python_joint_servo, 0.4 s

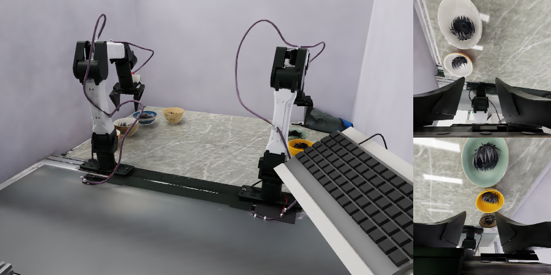R joints -3 109 101 -72 1 -13, 366 -333 156, 18 -2 -98, 16 -99 5, 77. L joints 11 82 74 -70 0 0, 249 354 168, 21 4 -98, 19 -98 0, 78. Camera -875 -388 592, 87 30 -40, 32 -95 0
right.servo_j([-0.058, 1.905, 1.757, -1.254, 0.010, -0.219])
right.gripper.move(0.077)
left.servo_j([0.189, 1.431, 1.289, -1.216, -0.001, 0.000])
left.gripper.move(0.078)

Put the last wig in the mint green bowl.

right.servo_j([-0.066, 1.676, 1.551, -1.273, 0.007, -0.092])
right.gripper.move(0.078)
